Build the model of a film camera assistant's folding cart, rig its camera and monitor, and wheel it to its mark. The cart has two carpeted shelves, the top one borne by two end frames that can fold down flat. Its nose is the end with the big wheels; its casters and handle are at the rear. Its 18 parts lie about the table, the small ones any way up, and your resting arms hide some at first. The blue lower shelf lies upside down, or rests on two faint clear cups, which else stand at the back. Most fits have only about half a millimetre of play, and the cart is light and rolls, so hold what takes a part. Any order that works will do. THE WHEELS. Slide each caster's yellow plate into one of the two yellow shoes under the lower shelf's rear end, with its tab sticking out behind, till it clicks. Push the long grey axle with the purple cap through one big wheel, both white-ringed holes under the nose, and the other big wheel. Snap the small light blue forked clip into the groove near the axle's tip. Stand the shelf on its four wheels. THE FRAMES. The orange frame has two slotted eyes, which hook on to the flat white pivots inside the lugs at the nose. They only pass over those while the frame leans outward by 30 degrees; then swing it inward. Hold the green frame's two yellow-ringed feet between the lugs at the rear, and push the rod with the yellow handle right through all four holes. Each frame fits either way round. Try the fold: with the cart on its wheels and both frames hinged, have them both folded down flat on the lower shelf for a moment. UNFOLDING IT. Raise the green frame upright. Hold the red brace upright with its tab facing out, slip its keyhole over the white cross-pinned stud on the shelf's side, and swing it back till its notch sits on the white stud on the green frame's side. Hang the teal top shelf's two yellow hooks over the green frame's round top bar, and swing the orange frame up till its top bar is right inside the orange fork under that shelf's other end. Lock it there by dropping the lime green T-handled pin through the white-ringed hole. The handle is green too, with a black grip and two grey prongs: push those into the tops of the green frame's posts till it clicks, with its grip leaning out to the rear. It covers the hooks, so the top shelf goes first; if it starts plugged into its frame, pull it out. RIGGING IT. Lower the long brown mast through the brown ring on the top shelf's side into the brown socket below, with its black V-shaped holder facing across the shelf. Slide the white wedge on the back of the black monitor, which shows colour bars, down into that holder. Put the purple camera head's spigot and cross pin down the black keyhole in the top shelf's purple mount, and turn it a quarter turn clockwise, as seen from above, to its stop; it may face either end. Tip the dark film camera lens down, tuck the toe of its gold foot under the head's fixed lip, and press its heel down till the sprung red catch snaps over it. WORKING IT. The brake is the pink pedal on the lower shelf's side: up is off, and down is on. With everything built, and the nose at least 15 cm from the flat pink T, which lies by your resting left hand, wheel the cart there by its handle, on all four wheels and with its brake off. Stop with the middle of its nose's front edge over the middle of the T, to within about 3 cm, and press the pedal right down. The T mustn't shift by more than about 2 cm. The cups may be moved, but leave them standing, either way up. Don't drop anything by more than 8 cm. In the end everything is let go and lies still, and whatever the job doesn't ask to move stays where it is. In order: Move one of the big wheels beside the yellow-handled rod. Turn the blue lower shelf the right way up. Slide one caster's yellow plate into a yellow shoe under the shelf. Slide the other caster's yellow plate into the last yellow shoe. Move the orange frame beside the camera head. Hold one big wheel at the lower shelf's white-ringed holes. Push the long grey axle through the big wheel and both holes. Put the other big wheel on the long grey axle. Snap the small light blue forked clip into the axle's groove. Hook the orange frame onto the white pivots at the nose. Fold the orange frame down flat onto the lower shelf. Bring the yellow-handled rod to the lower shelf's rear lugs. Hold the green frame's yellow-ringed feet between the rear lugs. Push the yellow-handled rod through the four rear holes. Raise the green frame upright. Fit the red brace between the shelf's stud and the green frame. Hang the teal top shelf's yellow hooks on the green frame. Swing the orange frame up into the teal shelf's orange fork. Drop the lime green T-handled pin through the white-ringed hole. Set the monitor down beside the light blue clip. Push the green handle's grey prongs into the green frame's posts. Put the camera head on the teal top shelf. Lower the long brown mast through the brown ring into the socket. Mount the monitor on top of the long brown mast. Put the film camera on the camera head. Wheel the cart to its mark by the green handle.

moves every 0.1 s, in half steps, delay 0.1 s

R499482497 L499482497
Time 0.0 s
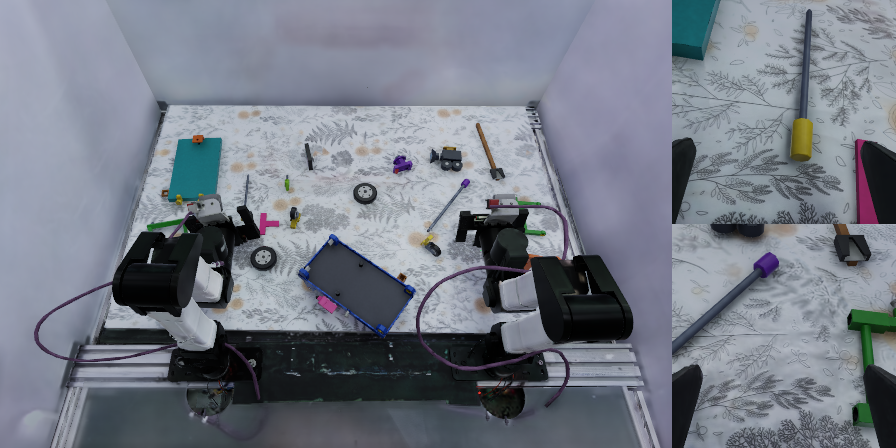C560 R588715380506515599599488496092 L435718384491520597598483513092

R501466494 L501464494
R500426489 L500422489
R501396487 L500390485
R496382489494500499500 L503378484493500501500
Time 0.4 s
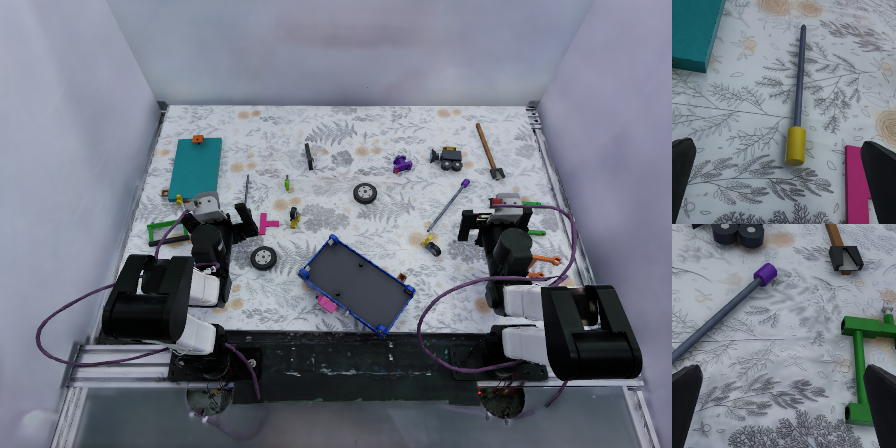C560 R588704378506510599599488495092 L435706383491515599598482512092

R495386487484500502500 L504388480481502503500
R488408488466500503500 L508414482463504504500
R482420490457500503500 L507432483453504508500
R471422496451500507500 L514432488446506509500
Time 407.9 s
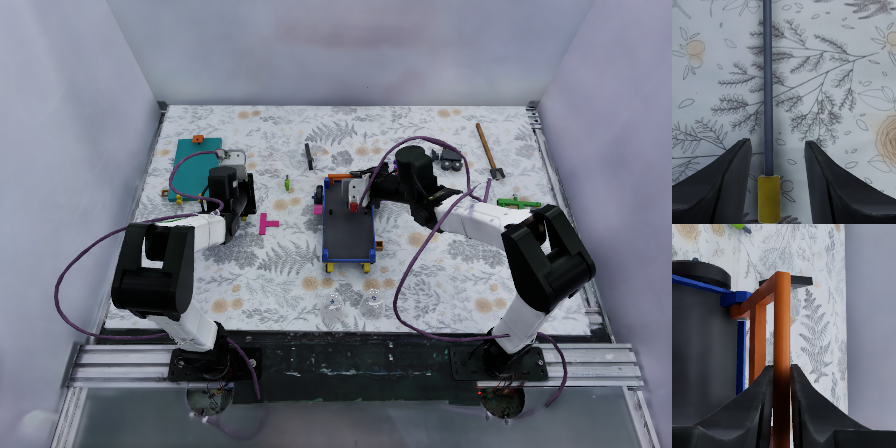C560 R506696392416534543501422562009 L442721399499556583600499502029

L494484519506496501500
L497486516506496501500
L498490510
L498498504
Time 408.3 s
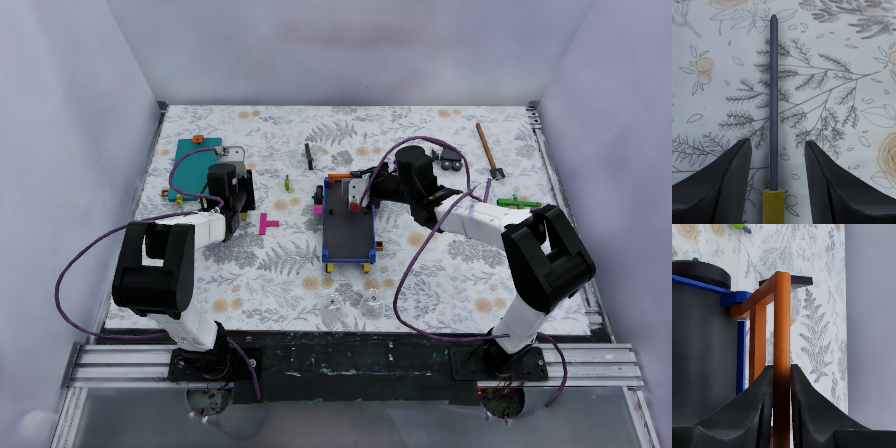C560 R506696392416534543501422562009 L441719402497554584600500503029

hold
hold
hold
R500504485496498500508
R501508468490498498500
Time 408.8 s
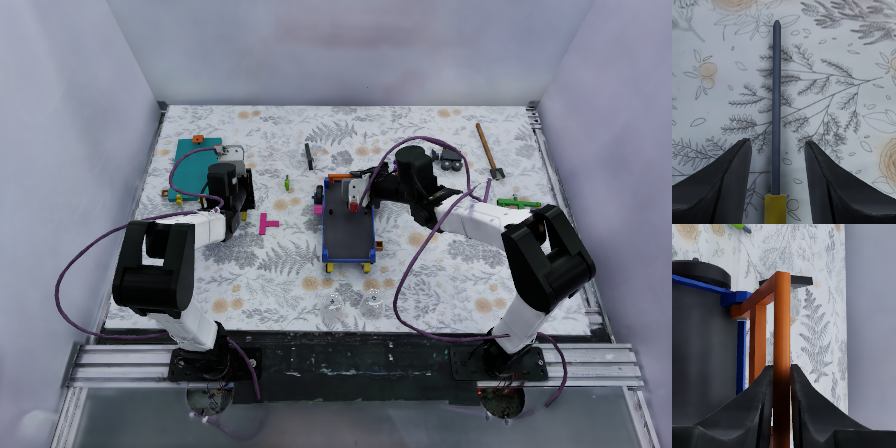C560 R506696392416534543501422563009 L441719402497554584600500504029

R501526448478498499500
R499546432470496500500
R498566434463496499500
R499578443461496499500
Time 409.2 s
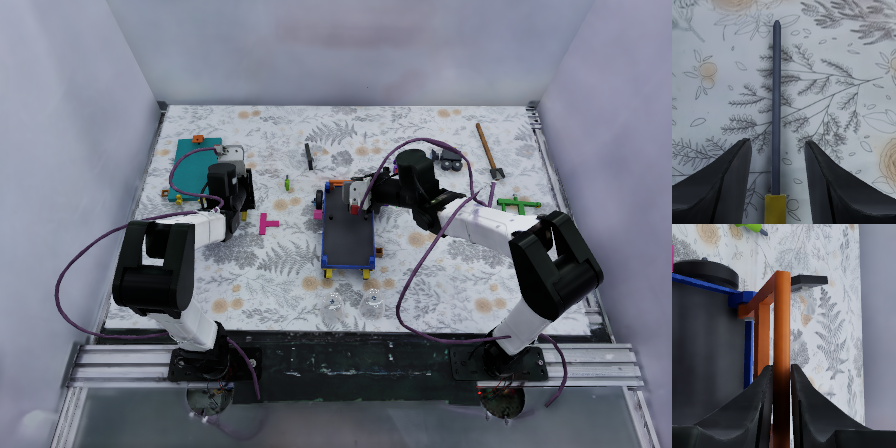C560 R507698386417537541502428569009 L441719402497554584600500504029

R496578453463496499500
R494560463474496500500
R490556472478494501500
R490552478480494500500
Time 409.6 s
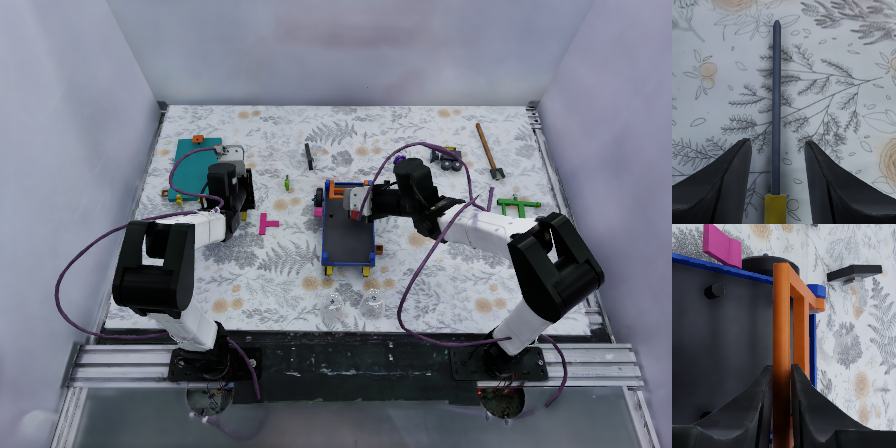C560 R508704381417543537502437578009 L441719402497554584600500504029

R492554479480494500500
R492550479482492501500
R491542481484492502500
R492534483488492503500
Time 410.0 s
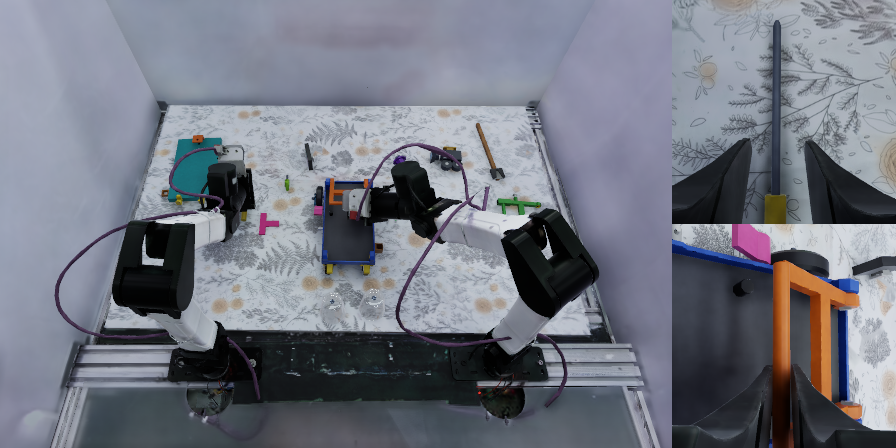C560 R508709380418546534502443582009 L441719402497554584600500504029

R491534485488492503500
R493532486488492503500
R491534485488492503500
R490528487489492504500
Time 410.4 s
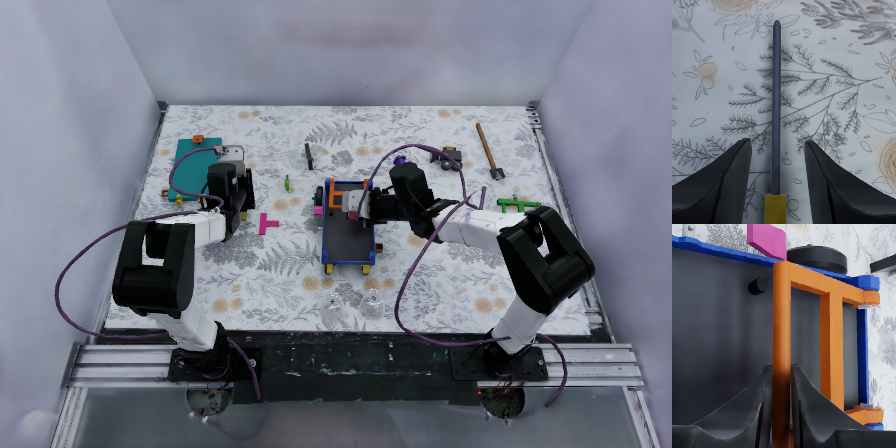C560 R507712379418548532502447585009 L441719402497554584600500504029

R490520487494492504500
R490516487496492505500
R490512489498490506500
R490512489498490504500
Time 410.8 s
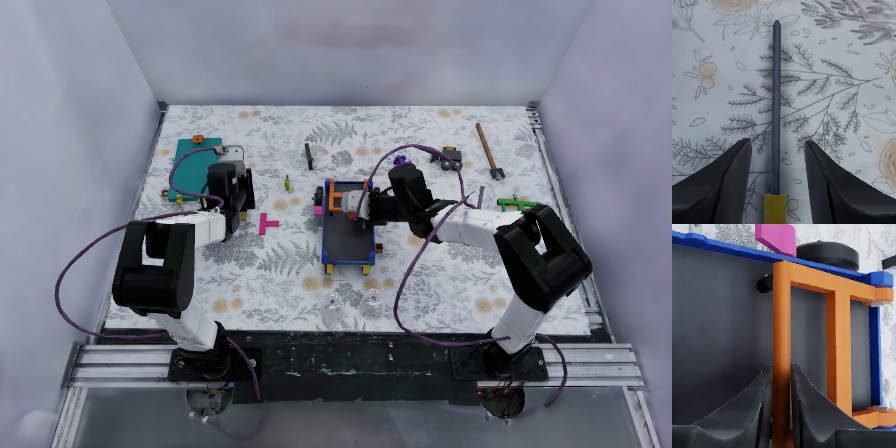C560 R507713379418548531502449586009 L441719402497554584600500504029

R491512490498490504500
R491510490498492504500
R492504492500492504500
R493498497503494503500
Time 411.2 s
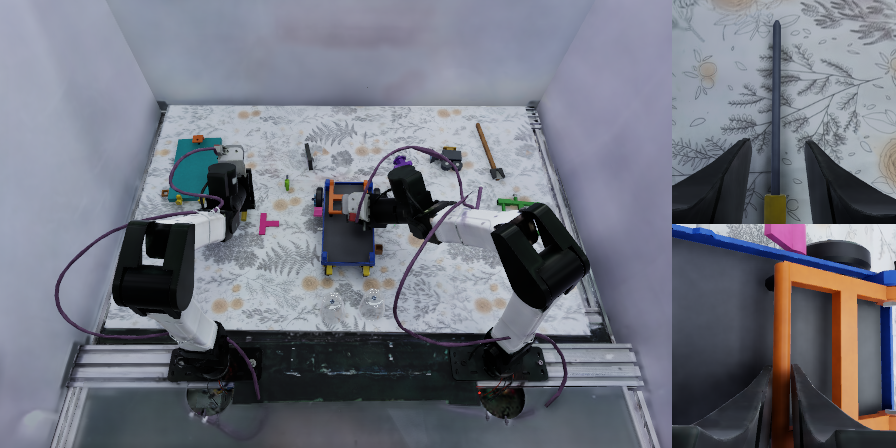C560 R507716377417549528501451587009 L441719402497554584600500504029

R493492501503496503500
R494490504
R496490505
R496490505
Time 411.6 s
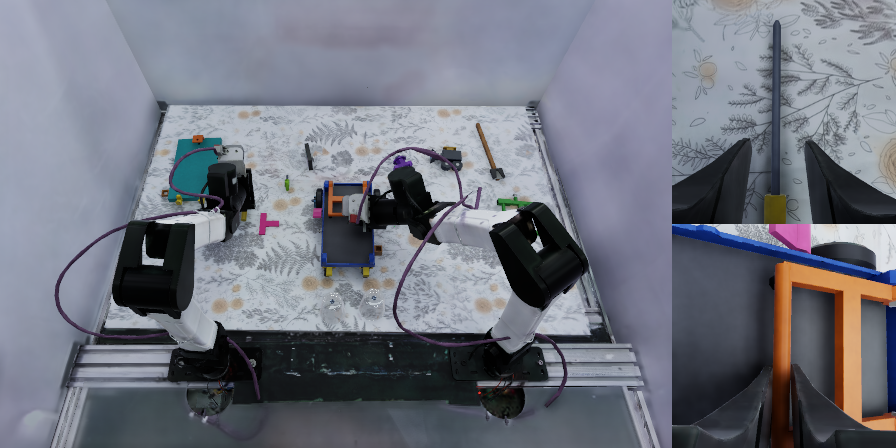C560 R507716377417548527500451587009 L441719402497554584600500504029

R496490505
R496490505
R496490505
R498492506
R499496502
R500502500500500500500
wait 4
R501502498500500500514
R501502498500500500513
R502502501499502497510
R504508500
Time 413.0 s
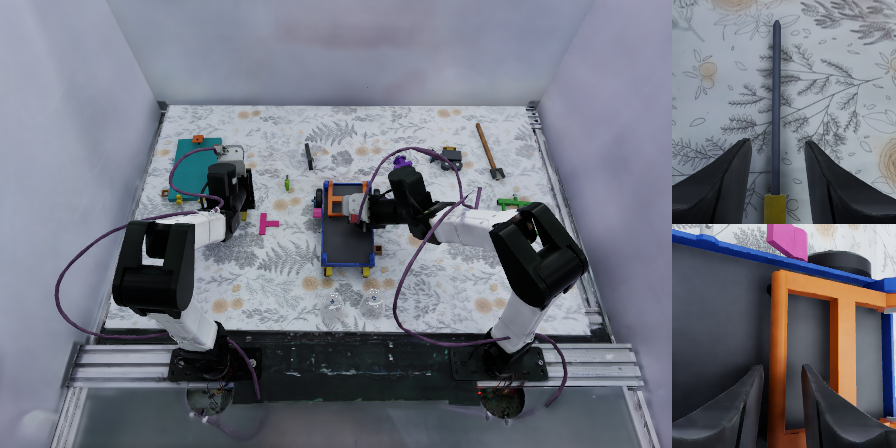C560 R506715377415546526500450587022 L441719402497554584600500504029

R506508501498504495500
R508508501498504495500
R511500500
R513490499
R514476497
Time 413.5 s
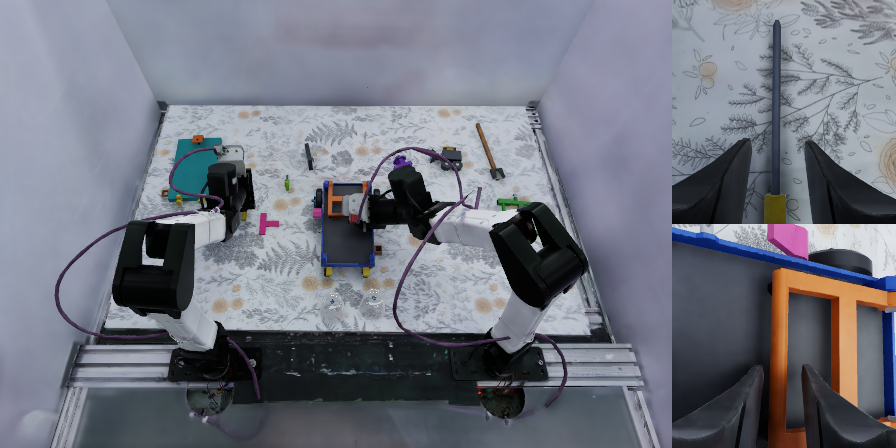C560 R506715377416547526500451587022 L441719402497554584600500504029

R518462495
R518452493
R518442499
R513446506
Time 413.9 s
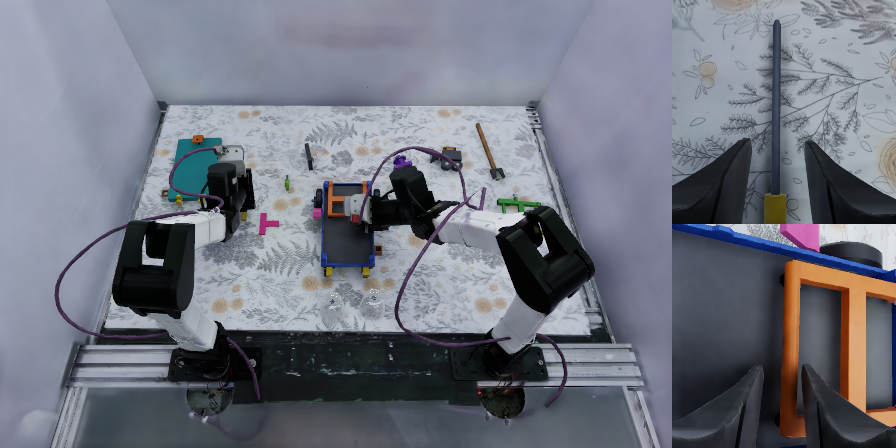C560 R508714374417550525499454589022 L441719402497554584600500504029

R505456509506500502500
R501466507
R499470508
R496468509507500505500
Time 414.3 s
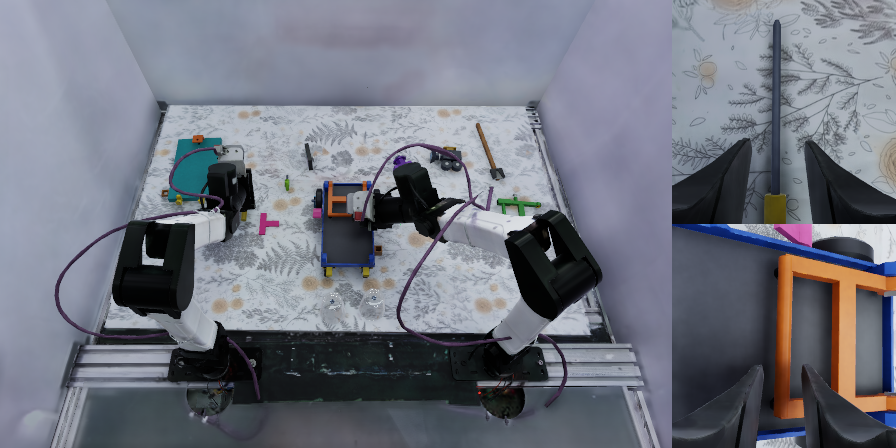C560 R510712374418551525499454589022 L441719402497554584600500504029

R496466509507500505500
R496468509507500505500
R498472506505500504500
R499484502
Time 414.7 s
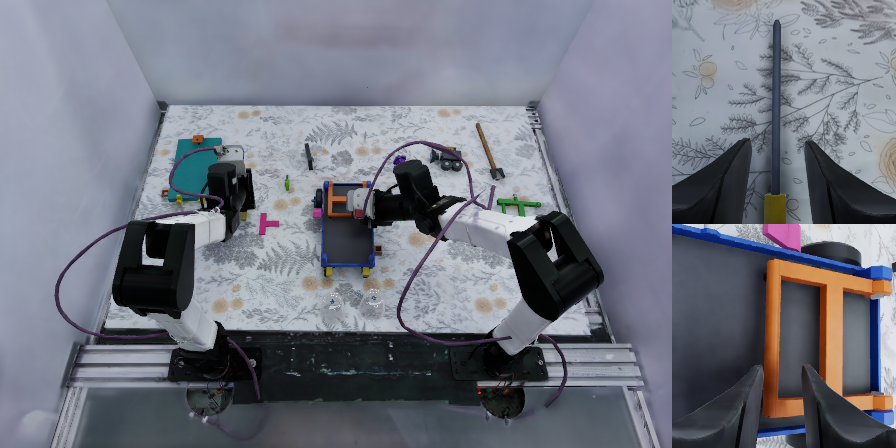C560 R509708376417549527500451587022 L441719402497554584600500504029

hold
R499506497
R499506497
R499506497
R499506497
R498506499
R500506500
R500506500
R500504500
R500504500
R500504500 L500510511
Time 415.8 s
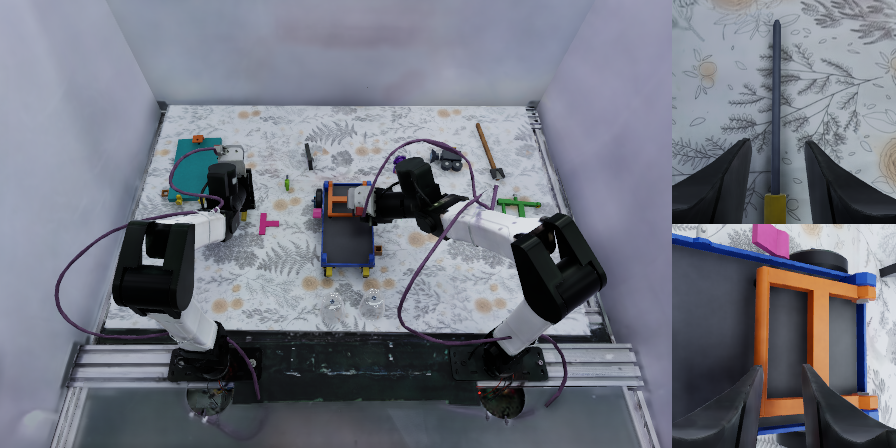C560 R509707376416548527500451587022 L441719402497554584600500504029

R500504500 L498522521
R500504500 L498520521
R500504500 L496510529506498501500
R500504500 L494490539513498499500
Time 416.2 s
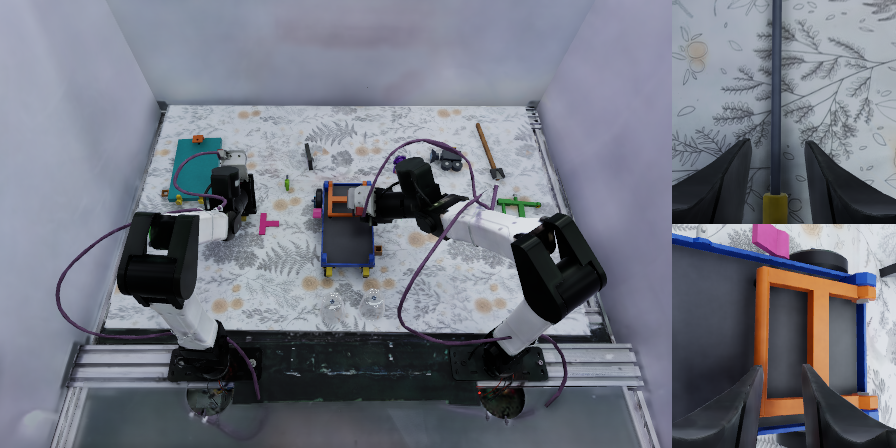C560 R509707376416548527500451587022 L441727401496559581600501504029

R500504500 L494486543516498498500
L494488543515498500500
L495482537515498500500
L498478536515500500500
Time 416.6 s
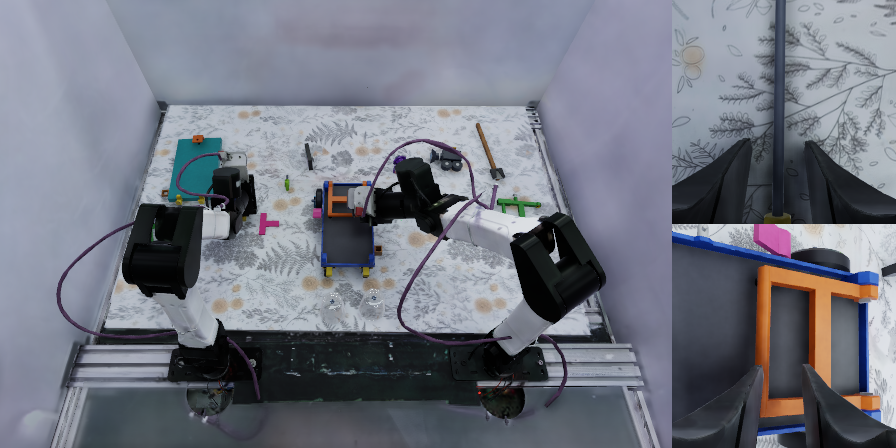C560 R509708376417548527500451587022 L440729404496558582600501505029

L498482534513500499500
L498486536512500498500
L496488533511500500500
L495488526508500501500
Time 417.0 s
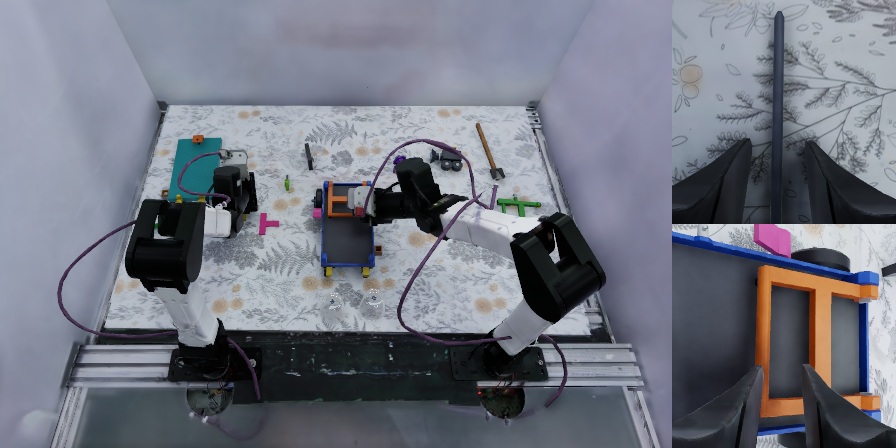C560 R509708376417548527500451587022 L440729407496555583600500505029

L498488519506500501500
L497490516
L496490514
L496490514
L497490512
L497490512
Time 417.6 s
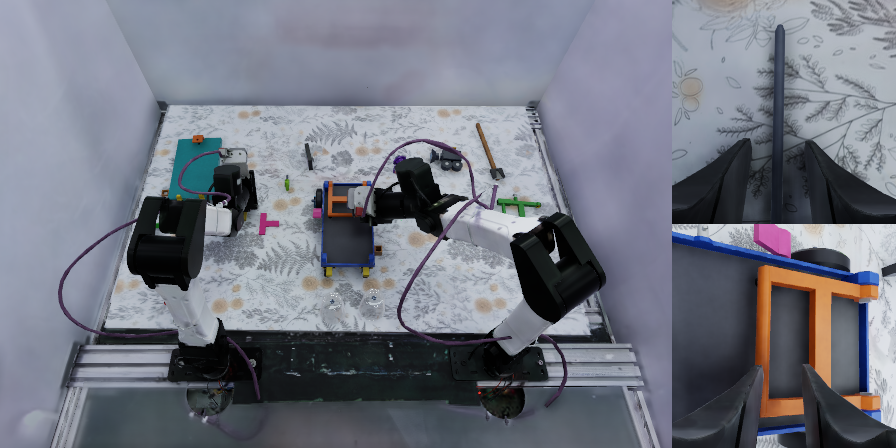C560 R509708376417548527500451587022 L440729408496555584600500505029

L498490510
L499490508
L499490506
L500492504
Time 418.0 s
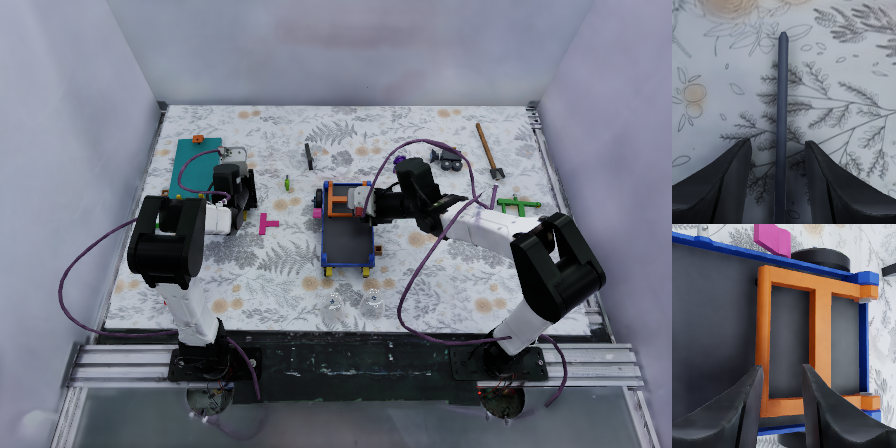C560 R509708376417548527500451587022 L439728409495554584600500505029

L501494503
L501494503
L502496501
hold
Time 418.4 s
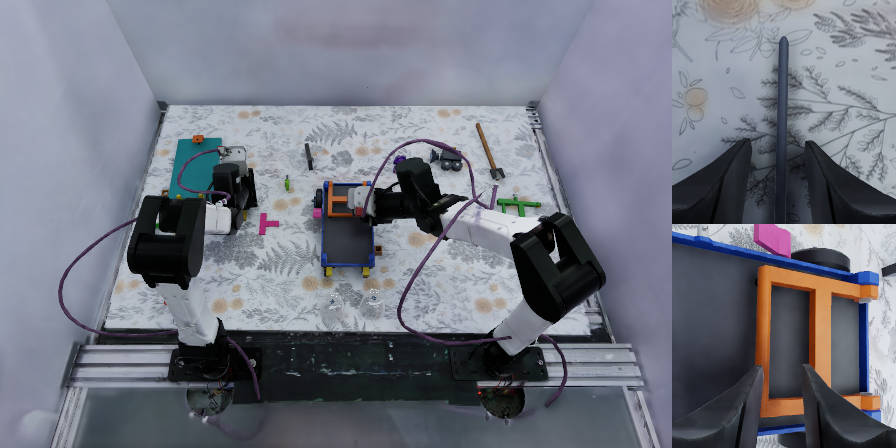C560 R509708376417548527500451587022 L439728409495553584600500505029

hold
L502498501500500500470
L502498501500500500470
L502498501500500500481
L501498498500500500495
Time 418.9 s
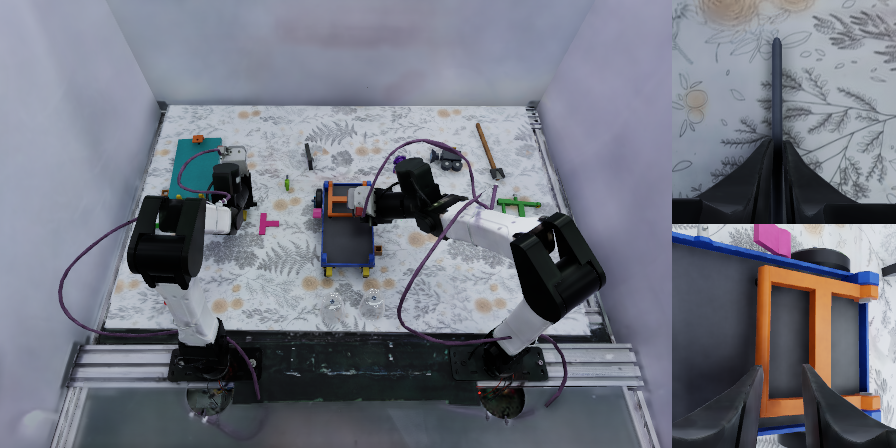C560 R509708376417548527500451587022 L439728409496553585600500505005

L501498498500500500495
L501498498500500500495
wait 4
R513484501500500500511
R525470502500500500511
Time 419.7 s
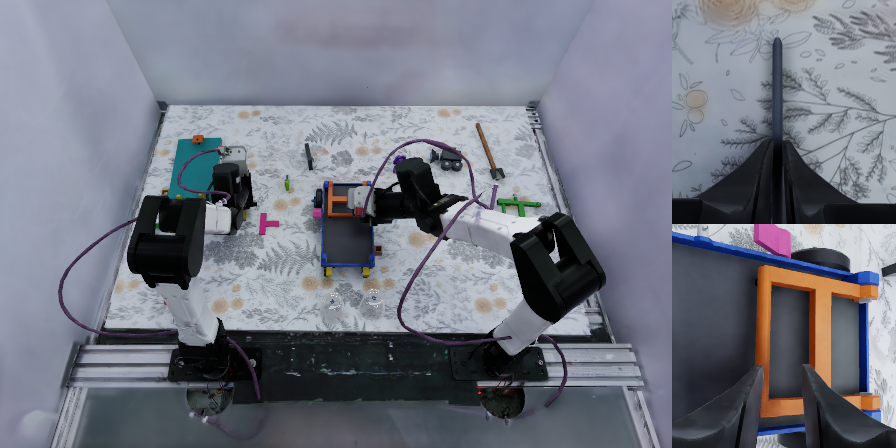C560 R509708376417548527500451587024 L439728409496553585600500505005

R554452506493508497508
R577430509488516497500
R585426511480526496500
R583442503475532493500
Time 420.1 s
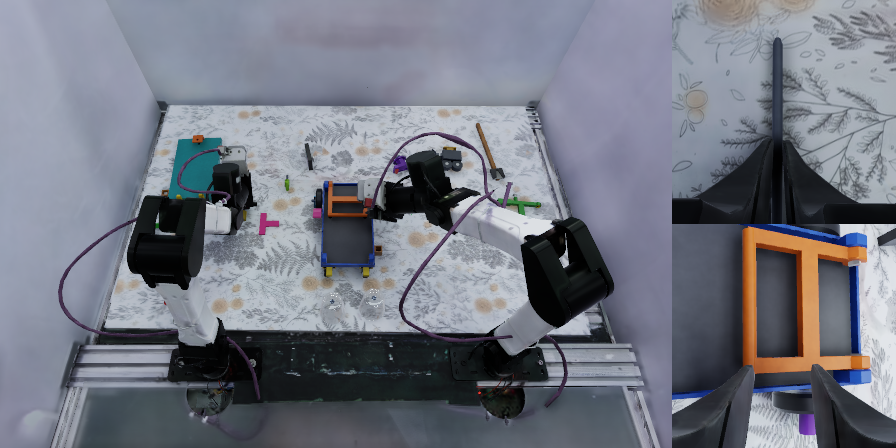C560 R519702379420551531506455589032 L439728409496553585600500505005

R579476495463536490500
R578500490455542487500
R581504494455546487500
R584500497457550488500 L501504498
